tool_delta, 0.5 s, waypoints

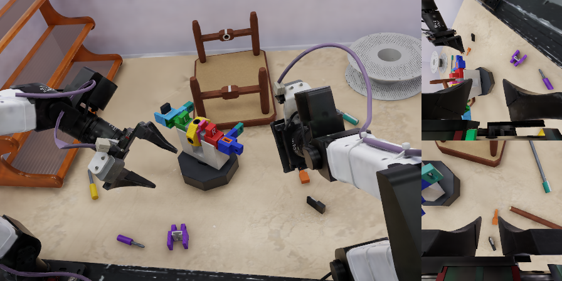R 75 627 521, -22 65 73, 96 1 28, 41. L -188 565 471, 77 55 -32, -62 55 -56, 77. Camera 701, -12 73 68, 99 16 0

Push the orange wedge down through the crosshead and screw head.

R472514501492499507499 L500500500500500500501
